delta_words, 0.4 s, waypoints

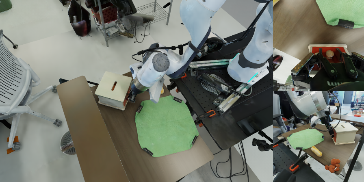R -34 791 437, -35 93 12, -30 1 -95, 47. Camera 842, 0 86 50, 100 0 0

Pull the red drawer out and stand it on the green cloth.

R near 2 tipnear 1 open 1
